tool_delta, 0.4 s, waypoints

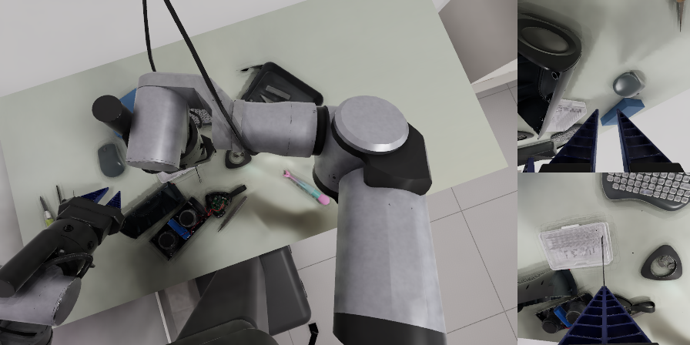R -156 611 91, -12 99 1, 93 11 34, 1. L -355 616 20, -8 86 51, -91 -27 31, 26. Camera 702, 0 99 11, 100 0 0

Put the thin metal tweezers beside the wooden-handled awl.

R541450516522513580499 L458468507503496528499
